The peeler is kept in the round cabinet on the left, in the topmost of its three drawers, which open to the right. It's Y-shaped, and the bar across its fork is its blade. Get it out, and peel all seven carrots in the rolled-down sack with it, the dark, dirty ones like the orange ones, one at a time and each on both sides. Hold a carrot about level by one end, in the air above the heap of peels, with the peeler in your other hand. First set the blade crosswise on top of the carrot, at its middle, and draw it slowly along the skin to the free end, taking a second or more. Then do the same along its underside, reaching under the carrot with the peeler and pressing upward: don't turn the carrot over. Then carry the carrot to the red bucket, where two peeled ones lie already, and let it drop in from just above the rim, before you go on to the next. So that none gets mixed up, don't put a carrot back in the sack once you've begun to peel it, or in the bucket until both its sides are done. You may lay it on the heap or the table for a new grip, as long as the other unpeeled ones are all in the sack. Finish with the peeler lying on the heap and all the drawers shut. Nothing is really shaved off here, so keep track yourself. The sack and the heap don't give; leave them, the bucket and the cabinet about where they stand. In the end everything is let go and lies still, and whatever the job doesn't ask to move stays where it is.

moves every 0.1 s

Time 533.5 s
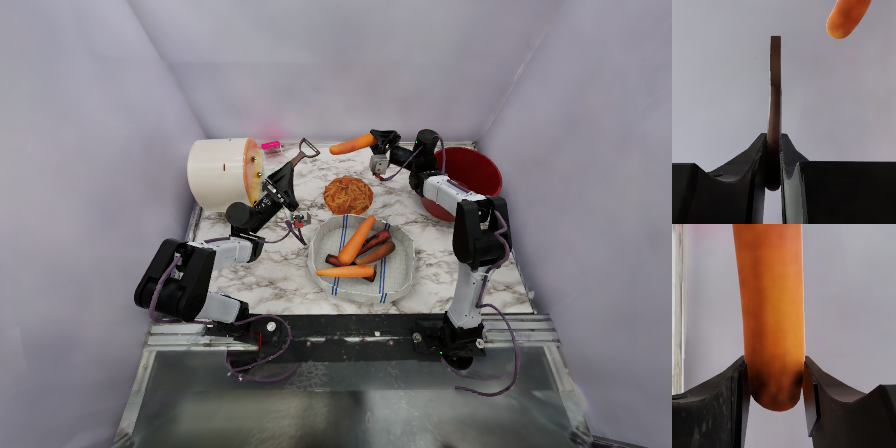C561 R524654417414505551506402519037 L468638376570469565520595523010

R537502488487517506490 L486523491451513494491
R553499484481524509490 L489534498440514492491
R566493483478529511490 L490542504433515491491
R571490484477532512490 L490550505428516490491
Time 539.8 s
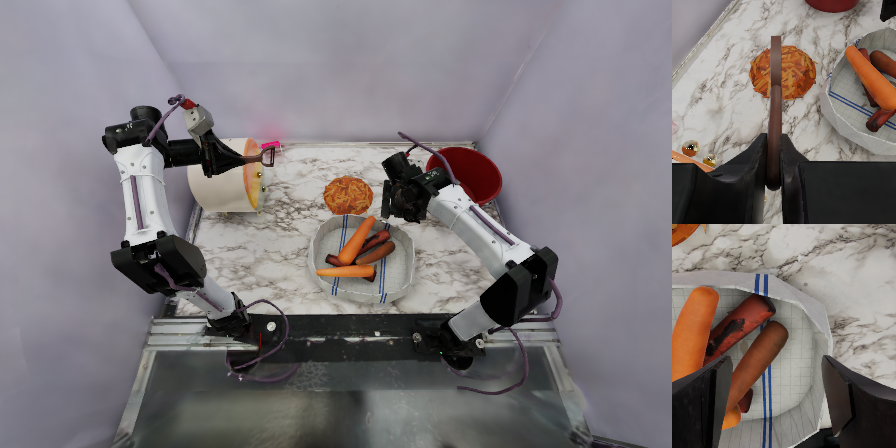C561 R542671355511587547599496485068 L441626370587527541542501409010

R451516466499525499500
R450517468499525499500
R450516470500525499500
R451516470501526499500
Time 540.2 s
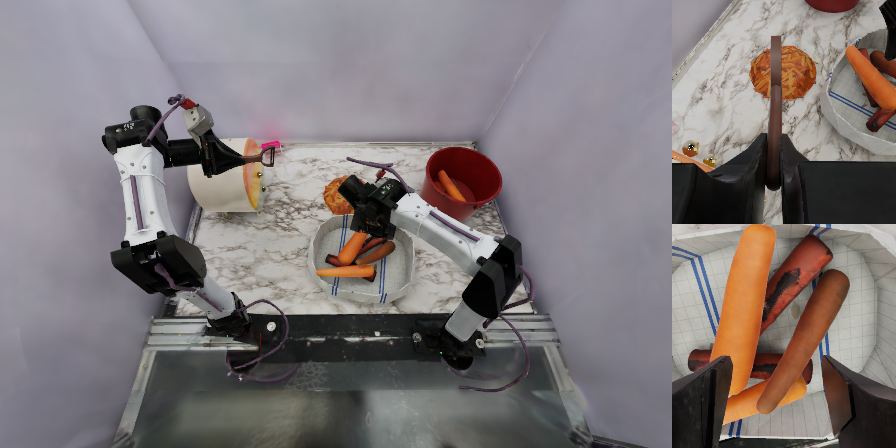C561 R525676346515589543596497471068 L441626370587527541542501409010

R455518472501525499500
R460519473501525499500
R475515479501521497500
R486510485502518497500
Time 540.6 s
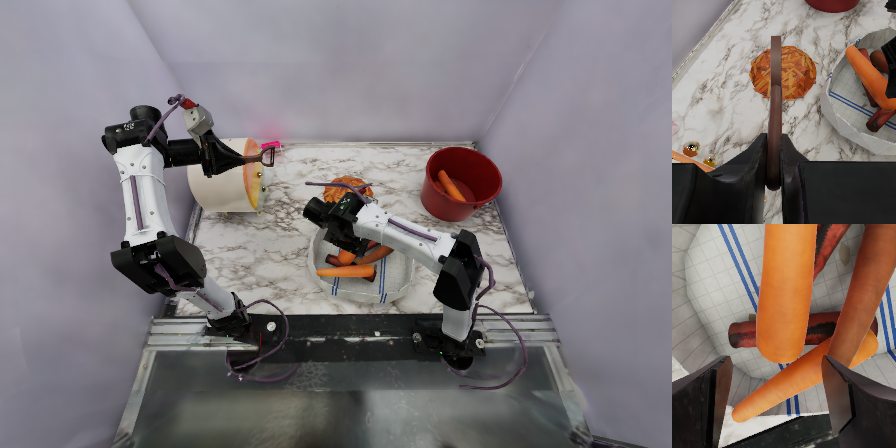C561 R506682337520590538588501452068 L441626370587527541542501409010

R500504492502512495500
R507500496502508495500
R510499498502504494500
R511500499501502493500
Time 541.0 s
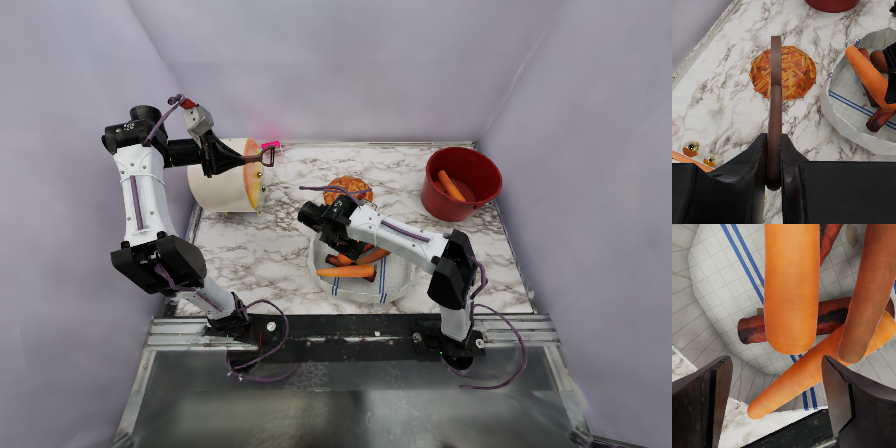C561 R504683336521590537584503445068 L441626370587527541542501409010

R511500499501501493500
R510500499501501493500
R509500499501500494500
R506500499501500495500
